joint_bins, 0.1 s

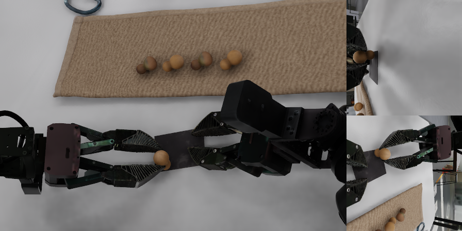R joints -19 -23 46 -81 -10 3 43, 396 89 10, 13 90 -41, 99 -14 0, 20. L joints -39 66 -79 -94 -142 11 32, 362 141 27, 16 -82 -55, 98 19 0, 22. Camera 149 -211 710, 35 41 -84, 14 -91 -39

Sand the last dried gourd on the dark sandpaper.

128 128 128 128 128 128 128 51 128 127 128 131 128 129 127 0
